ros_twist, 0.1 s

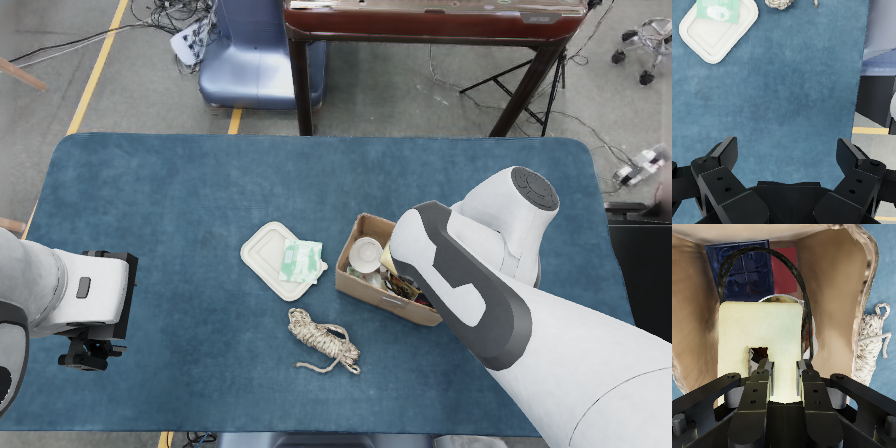R 459 -187 152, -5 29 -95, -88 44 18, 17. L 337 255 310, 3 -2 -100, -100 -4 -3, 85. Camera 252 -42 870, 39 -1 -92, 2 -100 1

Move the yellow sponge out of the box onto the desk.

right_twist: {linear: {x: -0.002, y: -0.001, z: 0.199}, angular: {x: 0.00, y: 0.00, z: 0.00}}
right_gripper: {position: 0.006}
left_twist: {linear: {x: 0.000, y: 0.000, z: 0.000}, angular: {x: 0.00, y: 0.00, z: 0.00}}
left_gripper: {position: 0.085}
